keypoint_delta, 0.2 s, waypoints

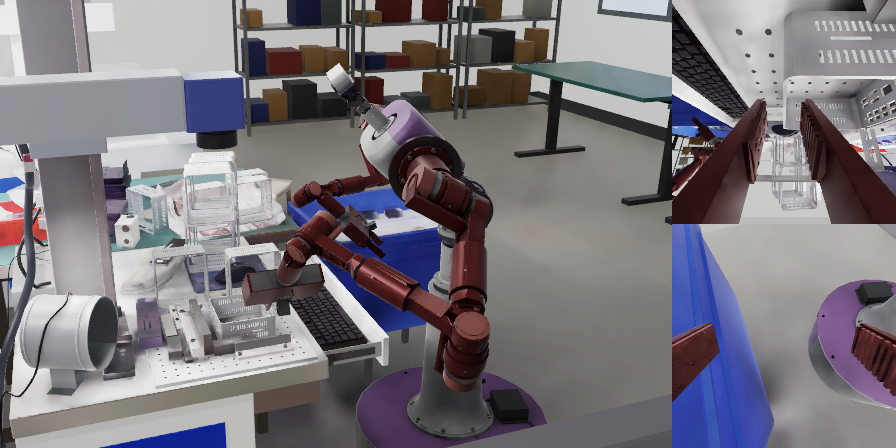R 144 924 2303, 73 69 4, 2 4 -100, 92. L -140 753 1538, -23 71 67, -94 0 -33, 22. Base. Camera 841, 0 34 94, 100 0 0

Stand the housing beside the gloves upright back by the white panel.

R500500500 L487492479506499504493498499 B500500501
